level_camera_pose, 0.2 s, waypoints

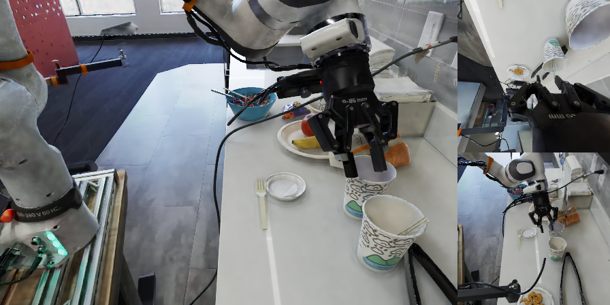R 195 260 339, 15 79 -59, 97 -1 24, 46. Camera 446, -2 55 83, 100 4 0
R549565335515579441597499524046

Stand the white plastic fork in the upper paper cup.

R537566339514589457598495521046
